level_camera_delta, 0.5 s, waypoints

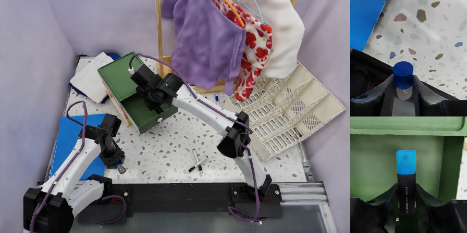R -83 767 481, -29 81 51, 80 -9 59, 26. L -228 892 267, -7 99 8, 79 1 62, 26. Camera 973, 1 88 48, 100 -1 0

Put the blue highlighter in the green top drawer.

R505521504498503492474 L500500500500500500474
